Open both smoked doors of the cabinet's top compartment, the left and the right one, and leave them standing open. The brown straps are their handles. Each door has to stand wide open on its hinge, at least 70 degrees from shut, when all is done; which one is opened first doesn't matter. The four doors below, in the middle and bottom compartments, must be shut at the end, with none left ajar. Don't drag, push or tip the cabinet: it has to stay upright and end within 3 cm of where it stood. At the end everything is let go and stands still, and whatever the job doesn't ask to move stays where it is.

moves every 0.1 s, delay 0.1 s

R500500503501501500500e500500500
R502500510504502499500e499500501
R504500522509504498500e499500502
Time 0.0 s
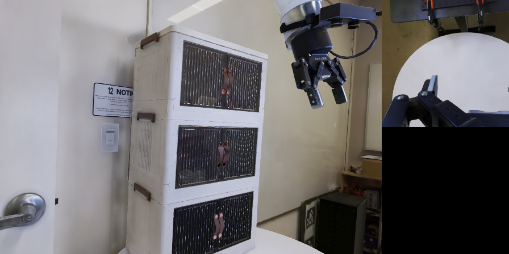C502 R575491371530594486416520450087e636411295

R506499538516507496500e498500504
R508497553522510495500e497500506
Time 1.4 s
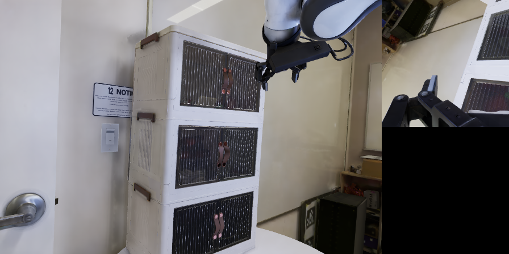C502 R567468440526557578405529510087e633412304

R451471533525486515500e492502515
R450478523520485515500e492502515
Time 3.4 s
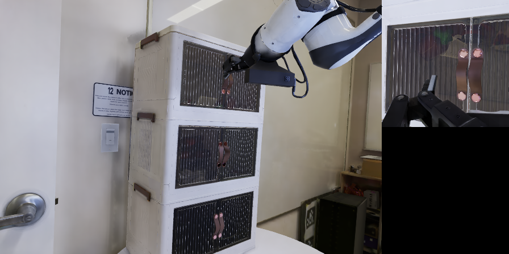C502 R537464446478531592403501477087e629413312

hold
hold
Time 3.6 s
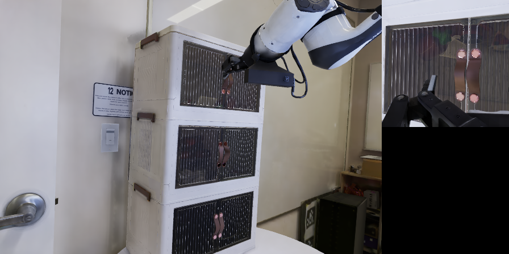C502 R536464446478532592403500477087e628413312

R502499500
R502499500
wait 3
R502502508500503500493
R503505517500507500493
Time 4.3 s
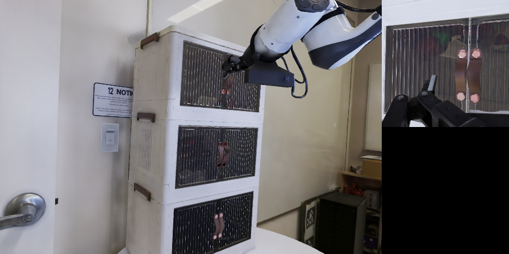C502 R537464446478531592403500477087e628413312

R502505517500507500493
R498506519500505501500
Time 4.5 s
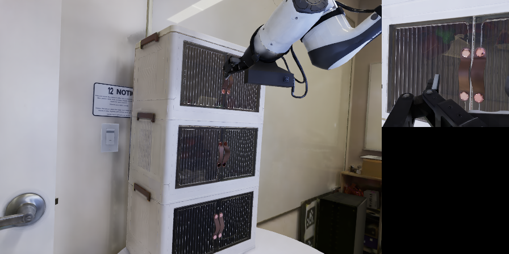C502 R538464449482530593402501480080e628413313

R495505519499503501500
R495504519
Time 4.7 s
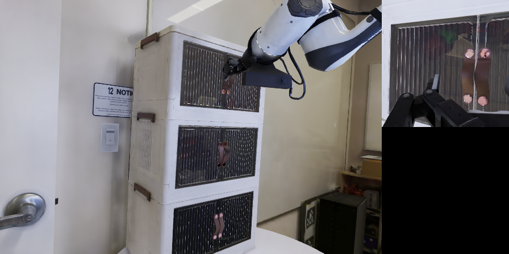C502 R538464451482530594402501481080e627414315

R496503517
R497503515
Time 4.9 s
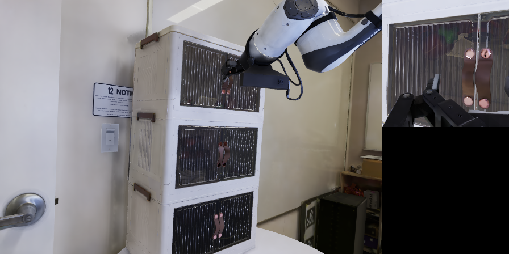C502 R537464453483530594402501482080e625415316

R497503513
R497503513
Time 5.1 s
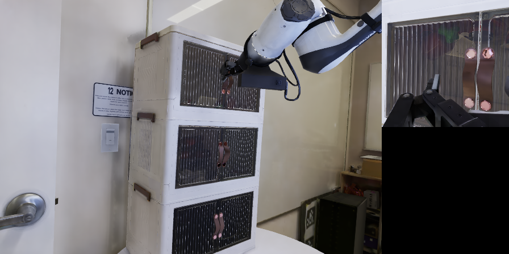C502 R537464455483530594402500482080e625415317

R498503513
R498503513
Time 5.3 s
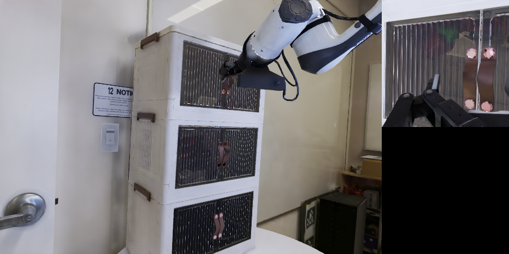C502 R536464456483529594402500482080e624415318

R498503511
R498504508
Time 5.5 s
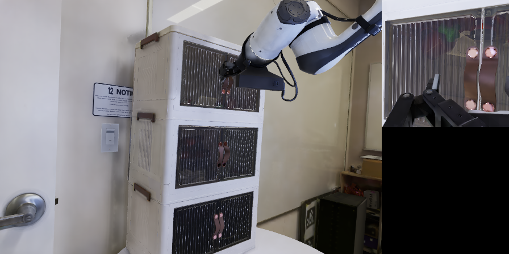C502 R536464457484529594401500483080e623416319

R499504505
R499504504
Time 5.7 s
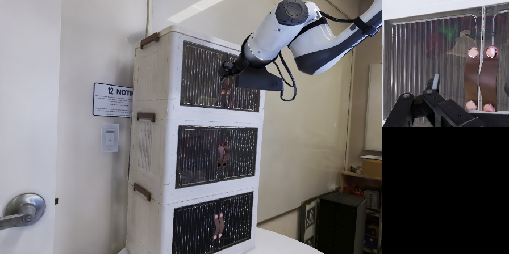C502 R536464458484529594401500483080e623416320

R500503503
R500503503
